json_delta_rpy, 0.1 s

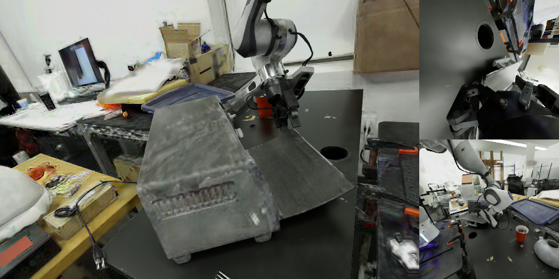R 400 -68 81, -42 59 -69, -44 53 72, 88. Camera 243 531 427, 53 -71 -47, -84 -49 -21

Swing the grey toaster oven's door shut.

{"arm": {"position": {"x": 6.3, "y": 4.4, "z": 15.9}}}
